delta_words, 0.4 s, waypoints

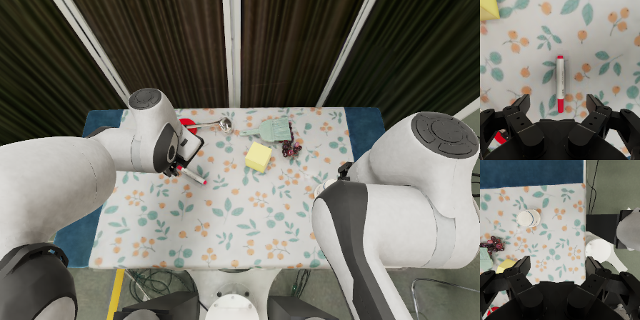R 216 583 134, -2 100 -2, -6 -2 -100, 85. L -189 776 324, 5 100 -3, -53 0 -85, 85. Camera 882, -1 92 39, 100 1 0

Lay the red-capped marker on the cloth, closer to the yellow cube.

L left 4 up 21 near 2 tipaway 1 tipleft 1 open 1
